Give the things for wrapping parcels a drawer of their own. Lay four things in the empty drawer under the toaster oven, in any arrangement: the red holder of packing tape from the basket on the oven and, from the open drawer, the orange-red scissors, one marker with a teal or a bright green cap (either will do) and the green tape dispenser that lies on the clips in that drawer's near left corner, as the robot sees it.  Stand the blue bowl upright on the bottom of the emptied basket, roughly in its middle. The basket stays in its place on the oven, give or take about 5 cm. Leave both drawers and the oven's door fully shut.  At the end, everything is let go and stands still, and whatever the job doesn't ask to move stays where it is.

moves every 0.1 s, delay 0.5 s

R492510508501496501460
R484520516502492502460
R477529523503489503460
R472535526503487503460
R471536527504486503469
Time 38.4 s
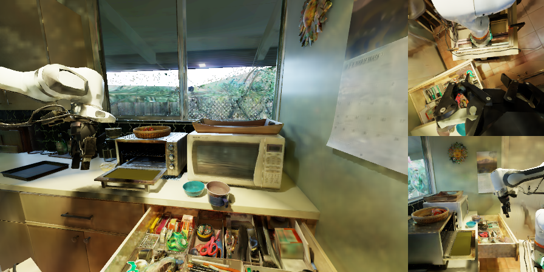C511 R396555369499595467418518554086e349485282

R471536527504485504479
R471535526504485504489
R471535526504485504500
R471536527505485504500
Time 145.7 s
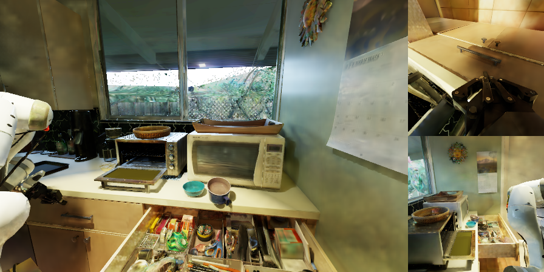C511 R305632442552575540416552512000e345501367

R539445500492504487500
R539456506492504488500
R537466510491504489500
R534477517491505490500
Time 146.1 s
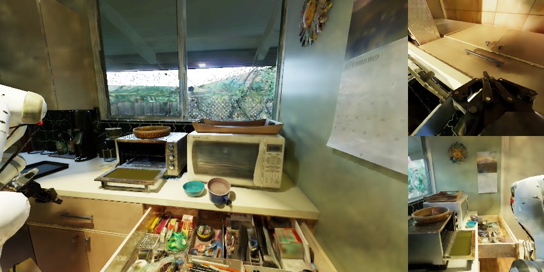C511 R309623435557573538419557513000e347496362

R532485522491505490500
R529494528491505491500
R526501532491505491500
R524508536491504491500
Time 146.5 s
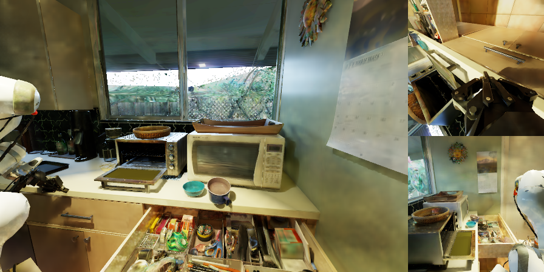C511 R321608437567566533427567513000e350490356

R523512539492504491500
R524514538492503491500
R525515535493503492500
R526516525494502494500
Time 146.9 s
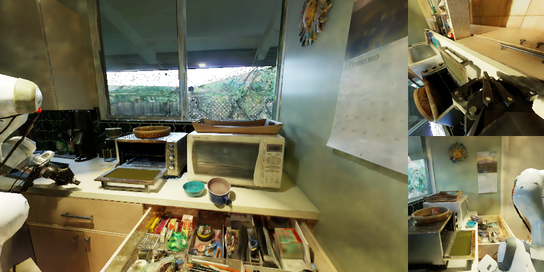C511 R334602445576560525436576512000e351492358

R526516516495501496500
R524513508497500497500
R521511505497500498500
R518509502
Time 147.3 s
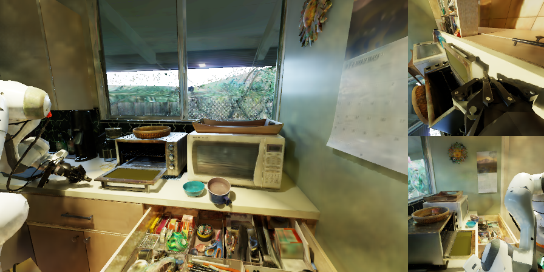C511 R342603453580556520442580511000e351496364

R516508501
R512501501499497501500
R509493500500496501500
R504485500500495501500
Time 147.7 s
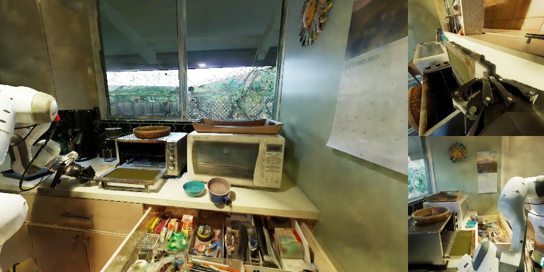C511 R351606456583553517445583510000e352498367

R501480499501495501500
R500475500501494501500
R500471500501494501500
R501466503502493502500
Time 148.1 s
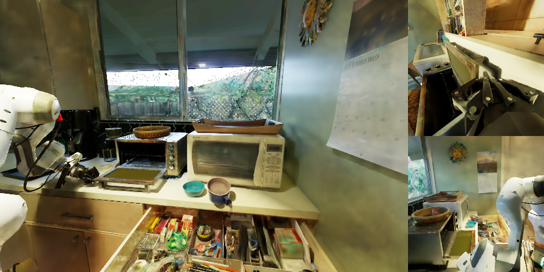C511 R355606456583553516445583510000e354497367

R502462505503493502500
R503459507503492502500
R504458509503492502500
R506459512503493501500
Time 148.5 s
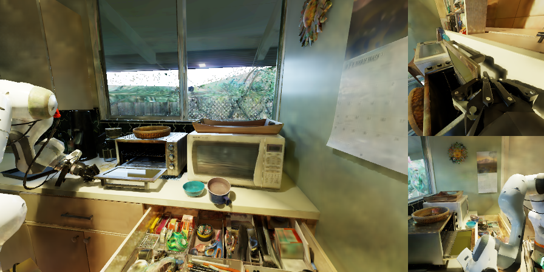C511 R355602456582554520444582510000e355494363

R507460515503493501500
R508462518503493501500
R509464521504493502500
R510467524504494502500
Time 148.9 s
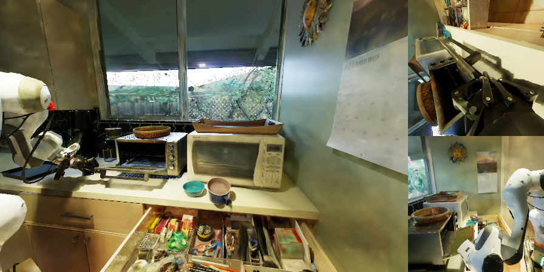C511 R354591458579555527441580510000e357489356

R511469526503494502500
R511472530503494502500
R511475533503494502500
R509481531502495502500
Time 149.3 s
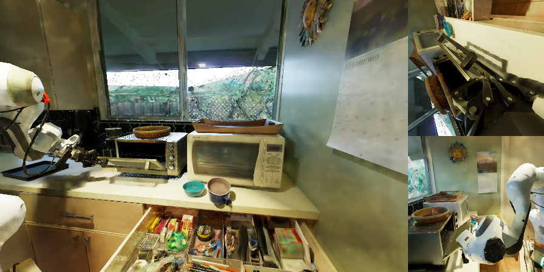C511 R355581463576556534438578510000e359485351

R507487526501496502500
R505492521501497501500
R500495519501497501500
R497496517500497501500
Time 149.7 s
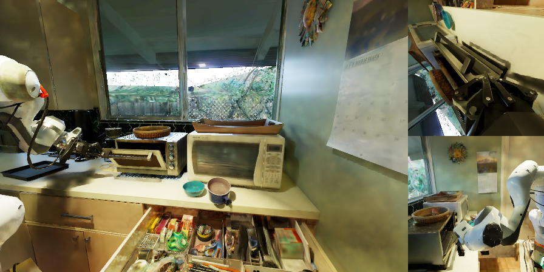C511 R357571470572557541435575511000e361483347

R496497517500497501500
R497497517500497501500
R497499516500497501500
R497501514499497501500
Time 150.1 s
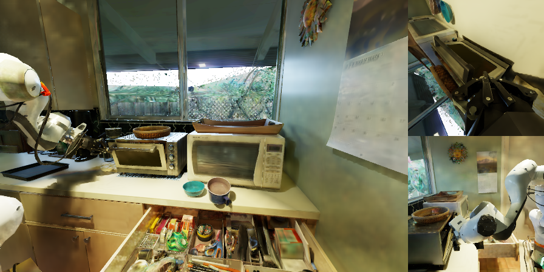C511 R359568474571556543434574511000e362483347

R497502512
R497503511
R496503510
R496503510
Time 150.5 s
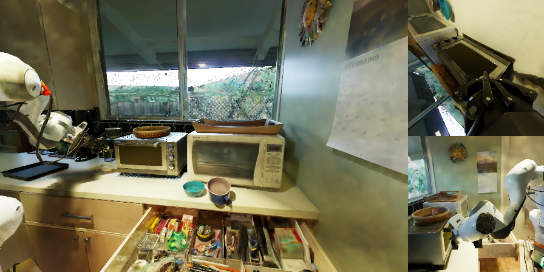C511 R359566476570556544433573512000e362483347

R497503509
R498504507
R498503505
R498502503
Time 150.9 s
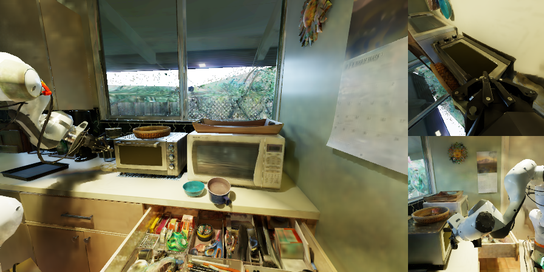C511 R359566477569557545433573511000e362483348

hold
hold
R499499499
R500499498
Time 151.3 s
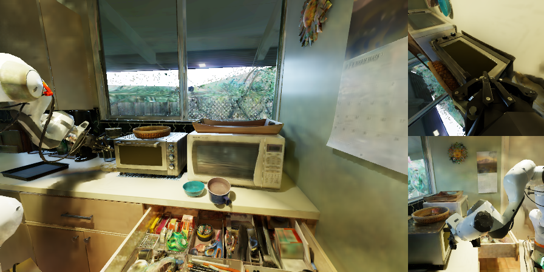C511 R359567479568557545432573509000e362484349

R500499498
R500499498
R500499498
R500499498
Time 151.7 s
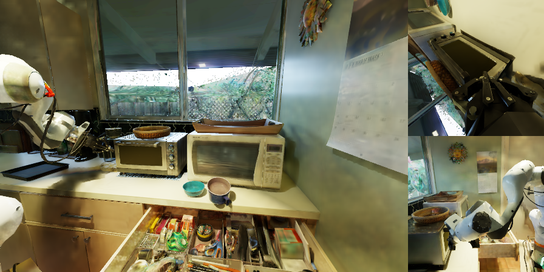C511 R358567480568558545432573509000e362484349

R501499498
R501499498
R502499498
R501499498
R501499498
R501499498
R501499498
R497500484500501501500
R494501471499501502500
R500506459497503508500
R508511452495505513500
R520514453493506519500
R529517458492506522500
R536518462491506524500
R536518465491505524500
R534518466492505524500
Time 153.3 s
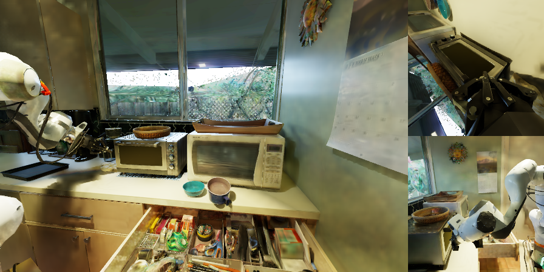C511 R358569471566563541428569509000e363482343

R531518466492505524500
R530518466493505523500
R529517467493504523500
R529517467494504521500
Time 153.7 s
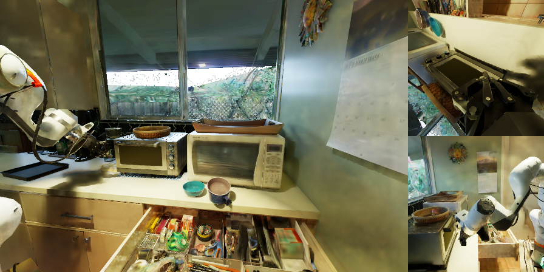C511 R369574460553579530416553509000e366478334

R529516468494504520500
R528516468495503518500
R528515469496503517500
R528515469497502515500
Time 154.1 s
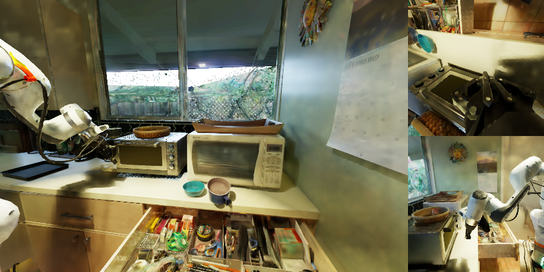C511 R378579451538590520407537510000e369477328

R529514469497502514500
R529514469497502513500
R529513469498502512500
R529513468498502511500
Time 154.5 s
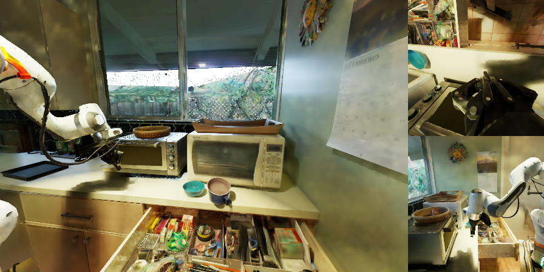C511 R388585441522597510403520512000e371476324

R528513468498502511500
R528512467498501509500
R528512467498501509500
R528511467498501508500
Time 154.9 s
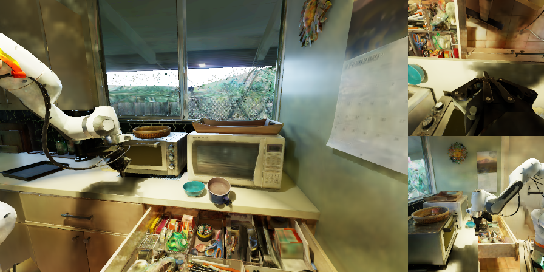C511 R398590432509599504401509514000e373476321

R528510466498501508500
R528510466498500507500
R528510467498500507500
R528510467499501507500
